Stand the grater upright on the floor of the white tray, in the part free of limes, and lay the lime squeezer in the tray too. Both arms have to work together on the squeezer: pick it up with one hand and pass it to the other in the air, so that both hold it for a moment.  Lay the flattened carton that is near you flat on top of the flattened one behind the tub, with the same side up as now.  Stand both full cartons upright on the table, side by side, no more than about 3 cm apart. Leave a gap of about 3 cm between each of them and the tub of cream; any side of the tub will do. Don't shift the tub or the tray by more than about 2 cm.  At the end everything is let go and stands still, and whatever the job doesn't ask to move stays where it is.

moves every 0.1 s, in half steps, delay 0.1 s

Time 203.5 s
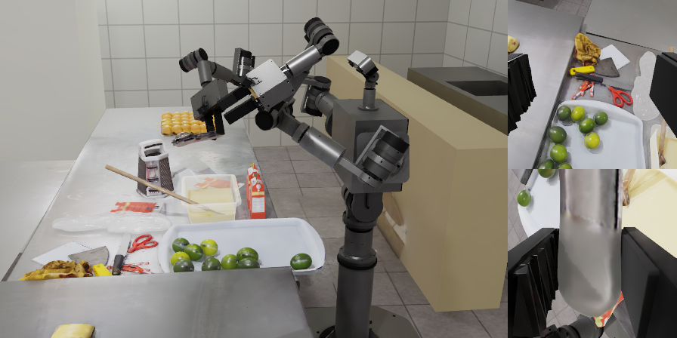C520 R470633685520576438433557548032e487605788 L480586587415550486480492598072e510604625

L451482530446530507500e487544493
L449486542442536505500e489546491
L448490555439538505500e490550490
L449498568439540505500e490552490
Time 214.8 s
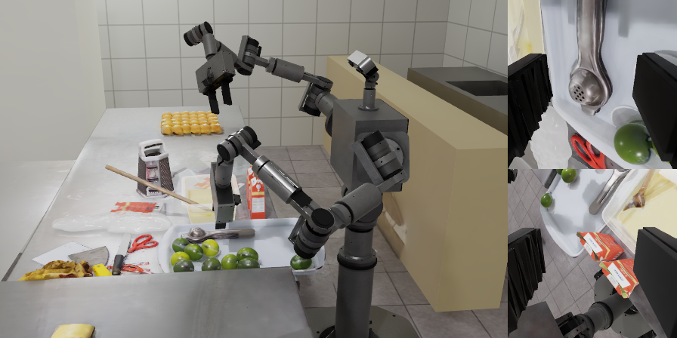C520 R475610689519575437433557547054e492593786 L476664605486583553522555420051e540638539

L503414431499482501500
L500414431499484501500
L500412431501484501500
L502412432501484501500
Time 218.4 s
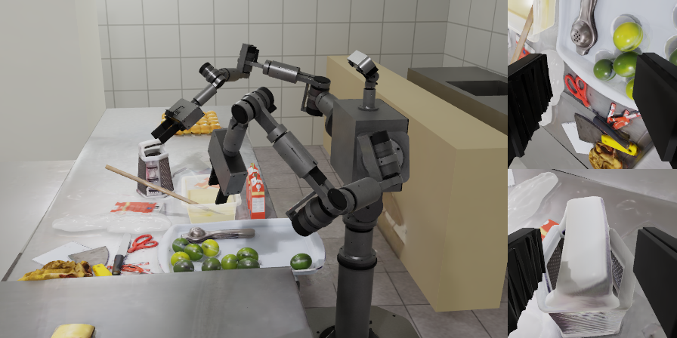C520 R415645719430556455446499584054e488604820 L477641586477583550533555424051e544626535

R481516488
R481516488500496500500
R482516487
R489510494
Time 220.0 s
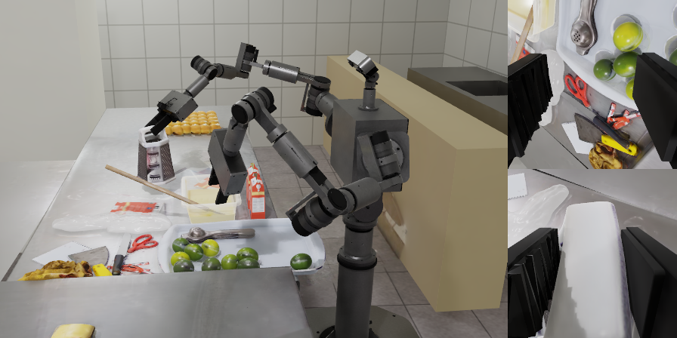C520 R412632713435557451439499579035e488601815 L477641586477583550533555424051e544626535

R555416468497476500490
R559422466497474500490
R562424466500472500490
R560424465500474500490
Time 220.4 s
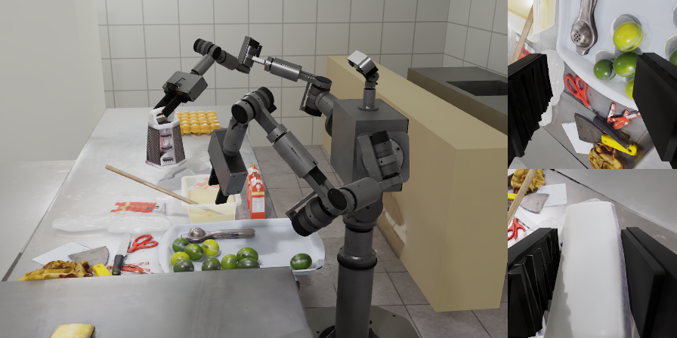C520 R426612705447558437423499564036e490595813 L477641586477583550533555424051e544626535

R560424465497474500490
R560424465499472501490
R560422465500474500490
R536454480499486499490
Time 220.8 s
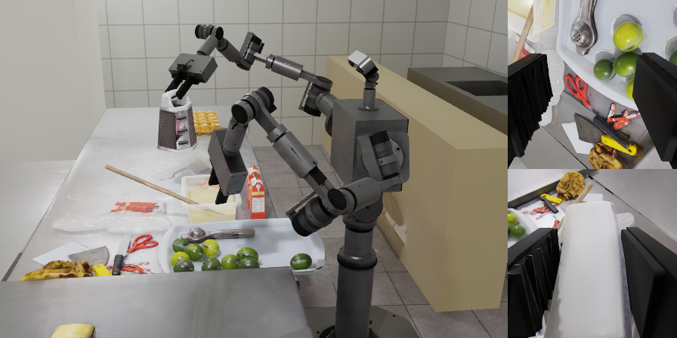C520 R437598699459558429413499549036e491592810 L477641586477583550533555424051e544626535

R507488493
hold
hold
hold
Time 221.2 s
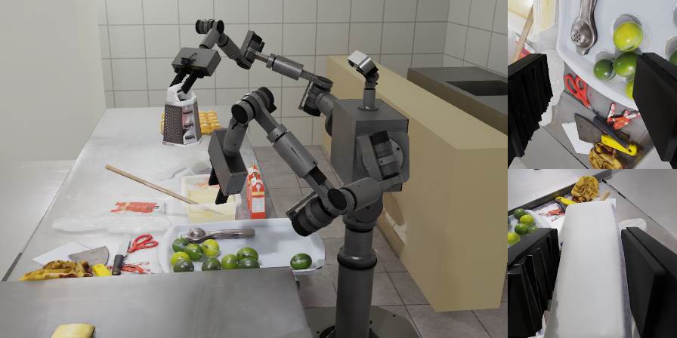C520 R439597697461557428412500548036e491591807 L477641586477583550533555424051e544626535

hold
R506502489e500500494
R518510458500496500490e498500474
R533522419499492499490e499502449
R554534383499490499490e502504424
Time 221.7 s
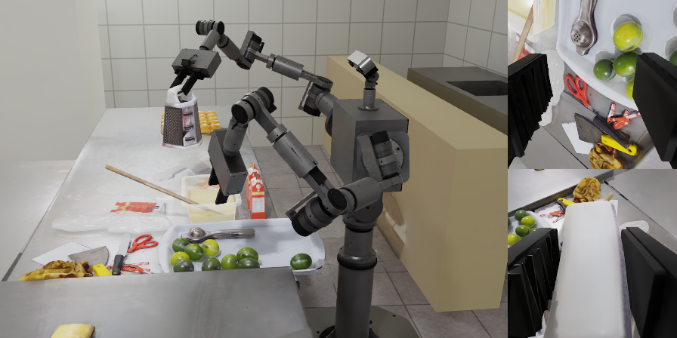C520 R442599689463557427411500545036e491591801 L477641586477583550533555424051e544626535

R575544358500488497490e507506403
R599556340501486499490e517508387
R623566331500484500490e527510380
R643574334500482500490e539514378
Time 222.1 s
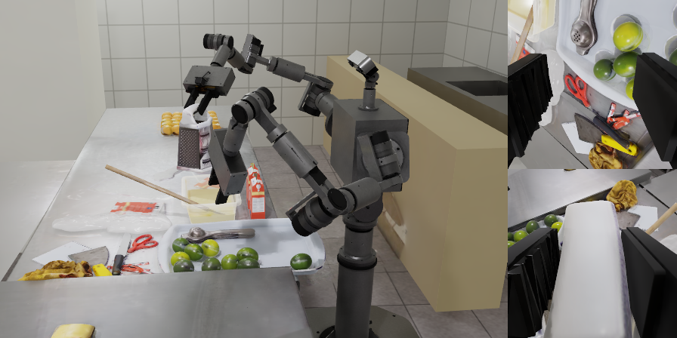C520 R462610655471556423407501536036e495593779 L477641586477583550533555424051e544626535

R656580344503480500490e550518378
R658580361501482501490e558520387
R659578383501482501490e561522401
R653574405503482503490e560522415
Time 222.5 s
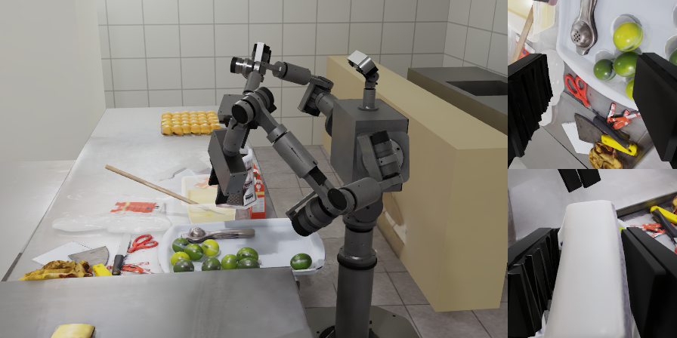C520 R496627624482557420403501523036e505597756 L477641586477583550533555424051e544626535

R632562427501486501490e556520434
R599548450501490501490e544516453
R557528473501494501490e525510474
R521510491e509502492
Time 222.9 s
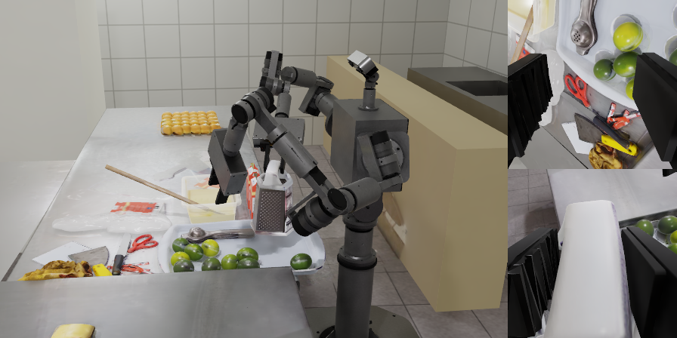C520 R517637613487557419401499515036e514600745 L477641586477583550533555424051e544626535

hold
hold
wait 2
R500512500
R500524500
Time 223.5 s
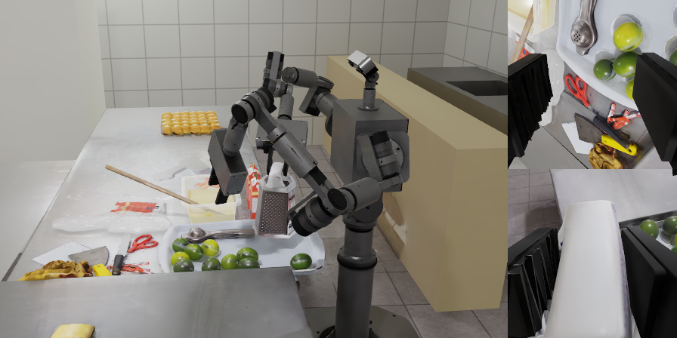C520 R517637613487557419401499515036e515601744 L477641586477583550533555424051e544626535

R500528500
R500528500
R500530500
R500528500
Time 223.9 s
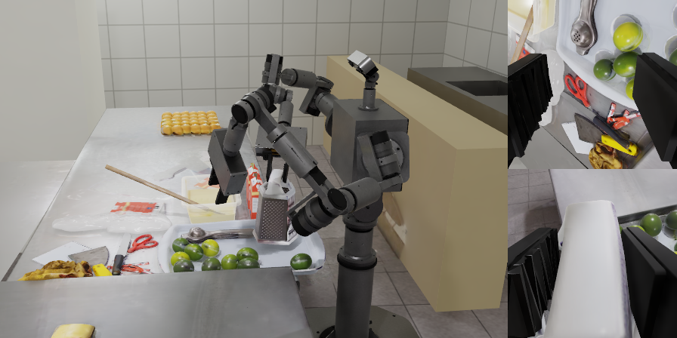C520 R517643613487557419401499515036e514603744 L477641586477583550533555424051e544626535

R501524501
R499522501
R500516500
R500510500
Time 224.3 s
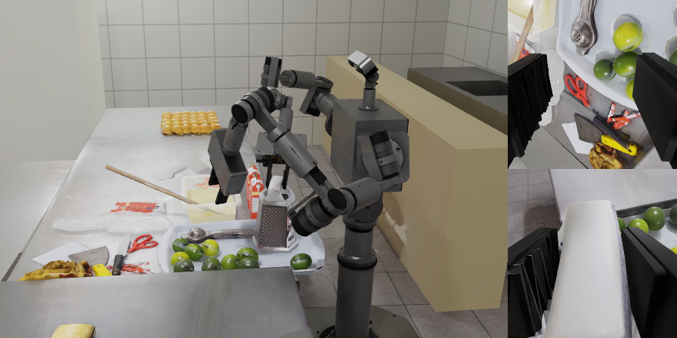C520 R517648613487557419401499516036e513604744 L477641586477583550533555424051e544626535

R500506500
R500504500
R500502500499500499514
R500500500499500499514
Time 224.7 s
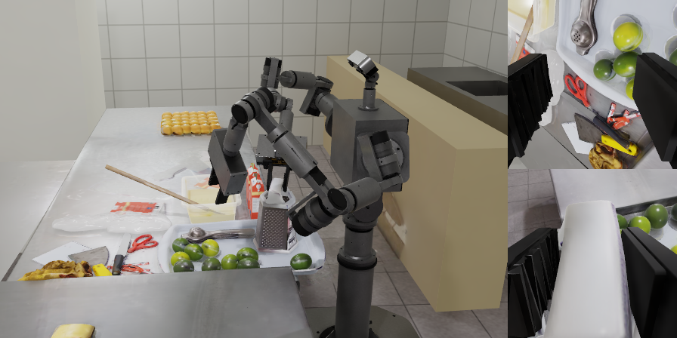C520 R517649612487557418401500515041e513605744 L477641586477583550533555424051e544626535

R499500501500500500508
hold
hold
hold
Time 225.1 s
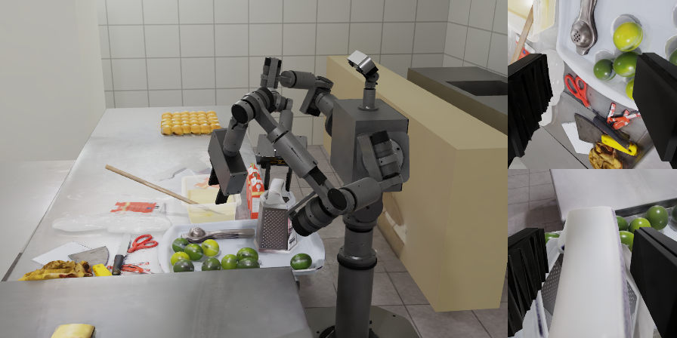C520 R517648612487556418401500515050e512604746 L477641586477583550533555424051e544626535

R505474531500500500521
R511448564500500500521
R507432568
R505428564
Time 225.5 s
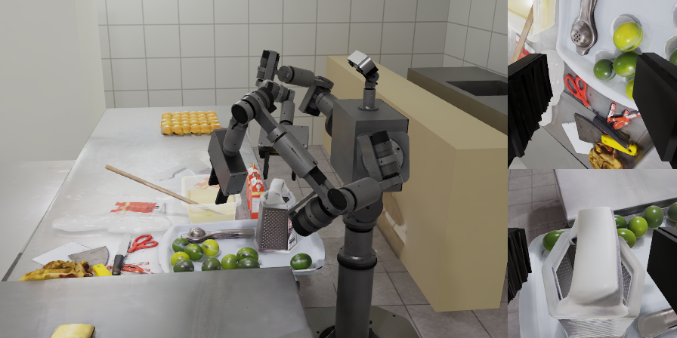C520 R520639623488556418401500515071e509597753 L477641586477583550533555424051e544626535

R508426561
R508424561
R503456533
R498488507
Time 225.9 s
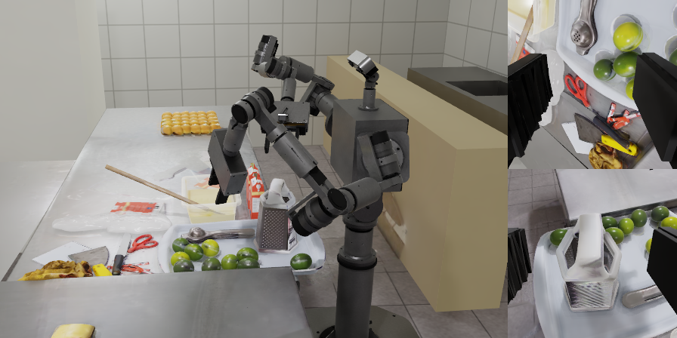C520 R520624634487555418401500515071e506587762 L477641586477583550533555424051e544626535

hold
hold
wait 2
R480506508504502502500e496502504
R430526531513510502500e485506517
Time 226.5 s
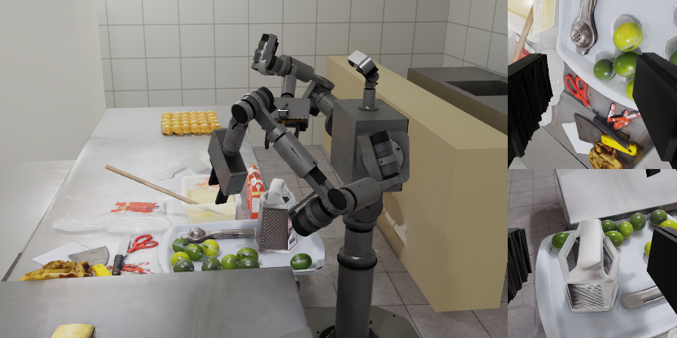C520 R520626634487557419401499515071e504587764 L477641586477583550533555424051e544626535

R372552566524518502500e471514533
R329576607535524502500e459520550
R308596652547528497500e454526562
R315608689553526492500e454530571
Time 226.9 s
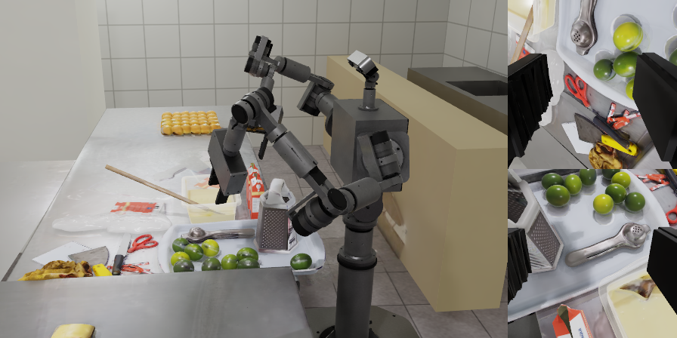C520 R485642658474576440405492530071e498591773 L477641586477583550533555424051e544626535

R340612718554522485500e457532579
R376608736554518476500e462534582
R414596738550514469500e469534581
R450576715541508467500e477530577
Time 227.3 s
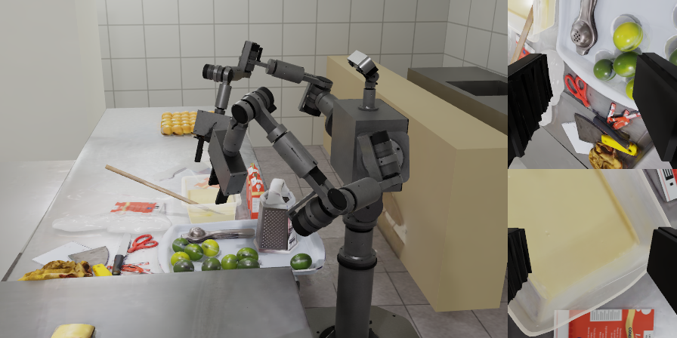C520 R457667713487598484408494539071e489598791 L477641586477583550533555424051e544626535

R479560685532506467500e484526565
R495536634522506474500e490518548
R499520581512504483500e495512527
R499508528503500494500e498504510
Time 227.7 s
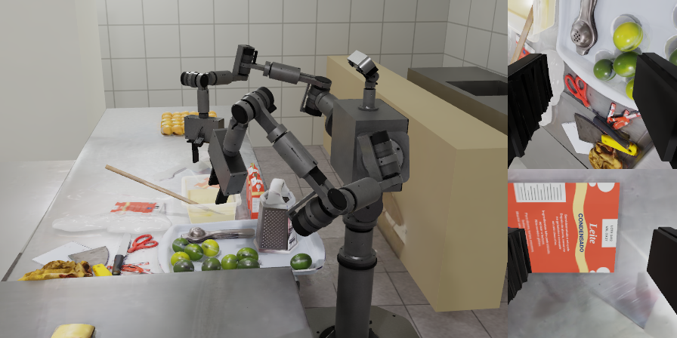C520 R455674739503600499410503542071e487602801 L477641586477583550533555424051e544626535

hold
hold
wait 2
R502538496e497512497
R507612490e492536497
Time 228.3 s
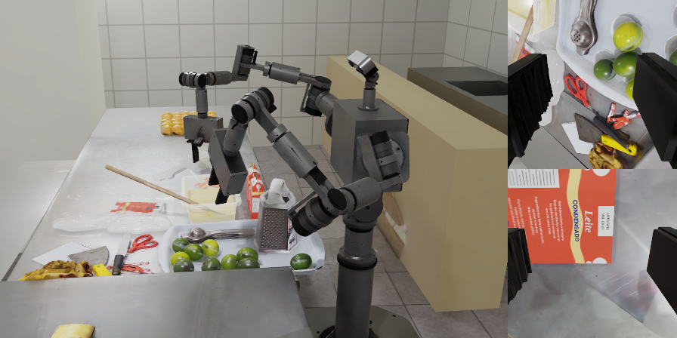C520 R455677738502600498409503541071e486603802 L477641586477583550533555424051e544626535

R514626498501502499500e490540498
R511562506e496520498
R503510503
hold
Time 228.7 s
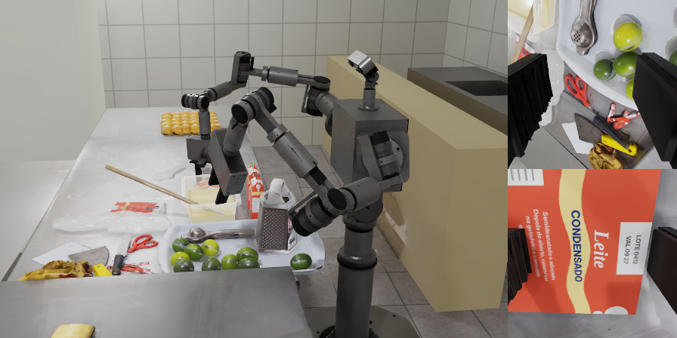C520 R457694738503600499409503542071e485608801 L477641586477583550533555424051e544626535

hold
hold
hold
R500502500
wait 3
R500506500
R500506500
R500504500
hold
hold
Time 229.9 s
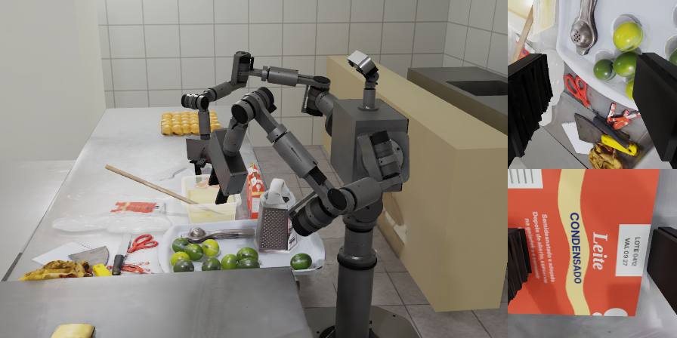C520 R457694738503600498409504542071e485608802 L477641586477583550533555424051e544626535

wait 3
R511502506
R522500512500498500500
R522500515
R522502515500496500500
R524500516
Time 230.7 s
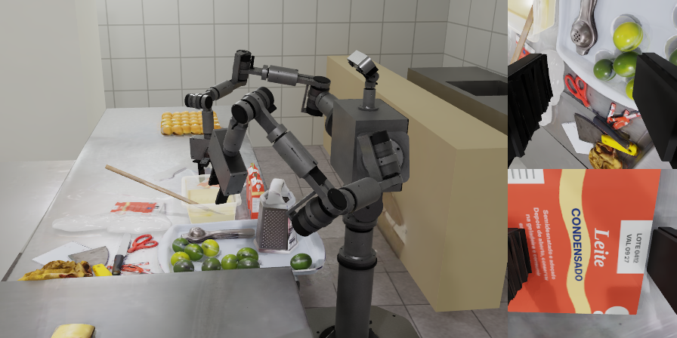C520 R462694740503600498409504541071e486606806 L477641586477583550533555424051e544626535

R518500513
R517500512
R524500513500498500500
R524500516500496500500
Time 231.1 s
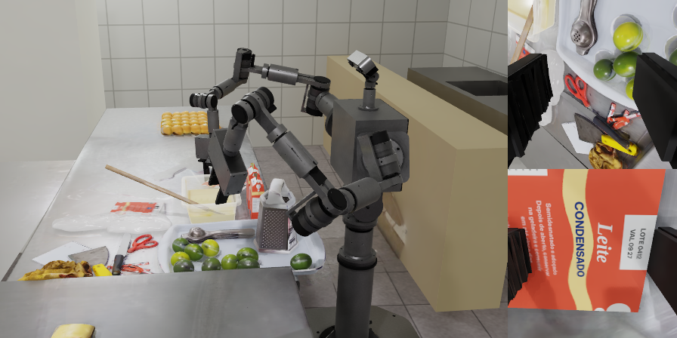C520 R466694743503600498408504540071e486605810 L477641586477583550533555424051e544626535

R524500516
R522500515501498499500
R517500512
R518500510500498500500
